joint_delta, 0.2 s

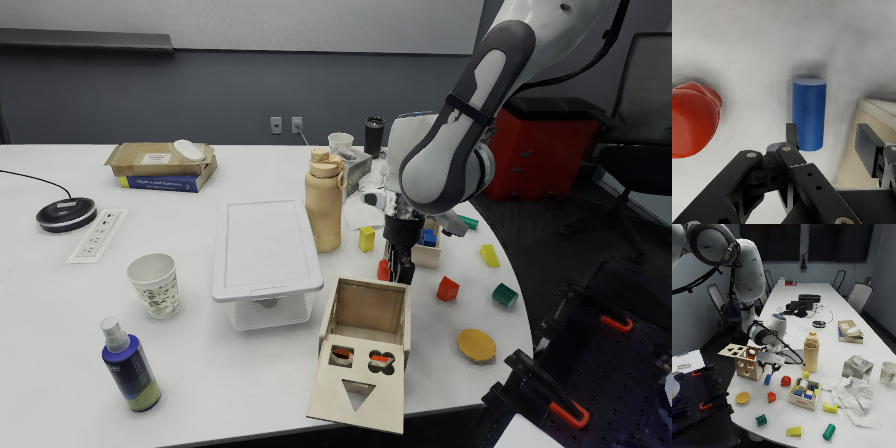R joints -21 44 16 -127 -12 160 -45, 466 15 68, -15 14 -98, -72 67 21, 47. Camera 180 496 611, 57 -59 -58, -70 -72 4

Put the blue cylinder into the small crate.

R504512496509499503500507
